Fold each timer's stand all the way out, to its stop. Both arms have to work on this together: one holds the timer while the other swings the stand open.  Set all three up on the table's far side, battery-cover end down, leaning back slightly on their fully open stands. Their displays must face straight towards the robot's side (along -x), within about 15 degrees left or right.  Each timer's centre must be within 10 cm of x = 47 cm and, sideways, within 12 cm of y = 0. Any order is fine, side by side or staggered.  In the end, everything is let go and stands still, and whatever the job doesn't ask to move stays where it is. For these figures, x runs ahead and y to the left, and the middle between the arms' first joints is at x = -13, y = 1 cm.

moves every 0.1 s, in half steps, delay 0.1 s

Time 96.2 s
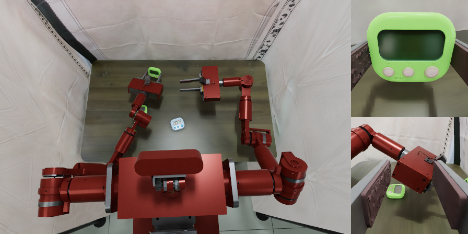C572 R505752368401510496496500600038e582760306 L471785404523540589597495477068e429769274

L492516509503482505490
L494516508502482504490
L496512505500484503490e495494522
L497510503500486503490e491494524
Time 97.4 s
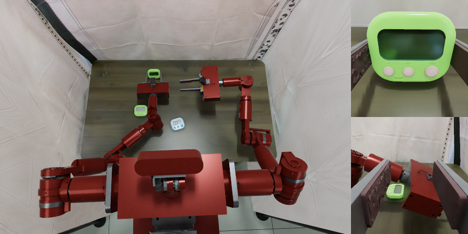C572 R505752368401510496496500600038e582760306 L469792406496539592600500504068e426766285

L500506500e470496527
L500506500e463496535
L496504502
L499504502
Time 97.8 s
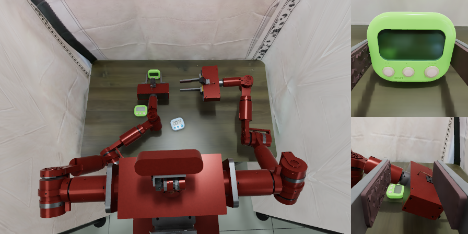C572 R505752368401510496496500600038e582760306 L468793406496539592600500505068e423765289

L500504500
L500504500e483496517
L500504500e482494519
L496504502
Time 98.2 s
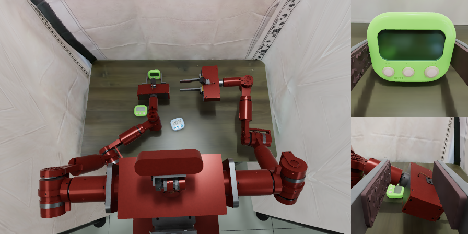C572 R505752368401510496496500600038e582760306 L470794406497538592600500504068e421765290

L500506500
L500506500
L500504500
L500504500
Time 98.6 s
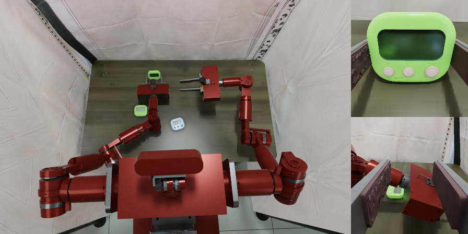C572 R505752368401510496496500600038e582760306 L469795406496539592600500504068e421764291

hold
hold
hold
hold
L500500500500500500514
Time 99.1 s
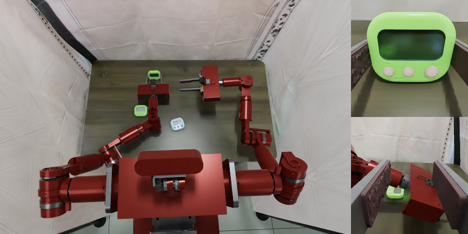C572 R505752368401510496496500600038e582760306 L469795406496538592600500504068e421764291

L500500500500500500514
L500500500500500500507
hold
hold
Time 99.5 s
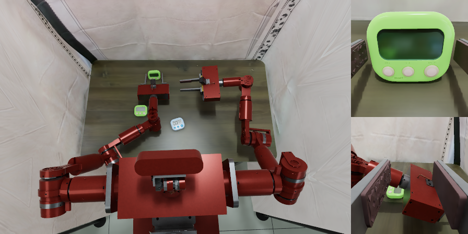C572 R505752368401510496496500600038e582760306 L469795406496538592600500504081e421765290

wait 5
L499492492500500500506
L501484483500500500506
L502482478
L501484477
L499484479
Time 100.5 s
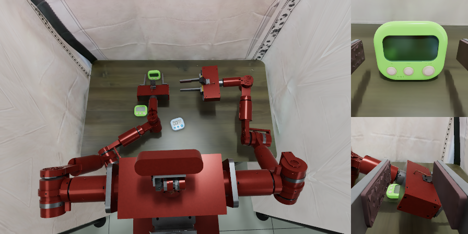C572 R505752368401510496496500600038e582760306 L469791402496538592600500504087e421766289

L499486479484502500500
L498486480472502500500
L500486482467502499500e506480534
L497486482467502499500e502472548
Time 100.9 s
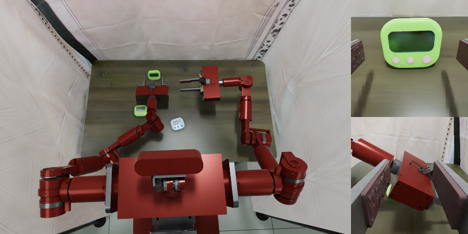C572 R505752368401510496496500600038e582760306 L469789398497554584600501503087e422765290

L494484482466502500500
L494484482464502499500
L494482485466502498500
L494484485467502499500e492448566
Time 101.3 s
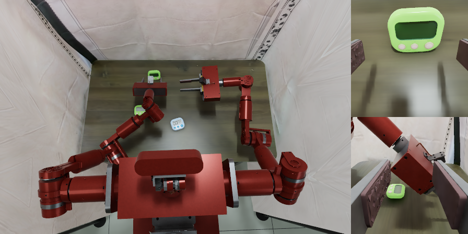C572 R505752368401510496496500600038e582760306 L467786394498573568600502500087e424757300

L493484484466502500500e481440573
L489482485466502503500
L492480485467502502500
L494480482467502499500e495434553
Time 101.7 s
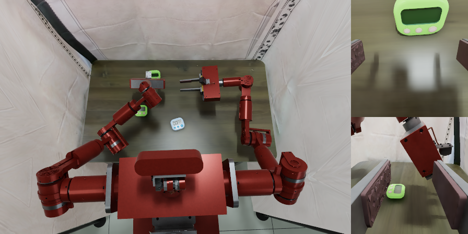C572 R505752368401510496496500600038e582760306 L465783390498588547600503499087e423746311

L498488490480502499500e485456537
L496494502
hold
hold
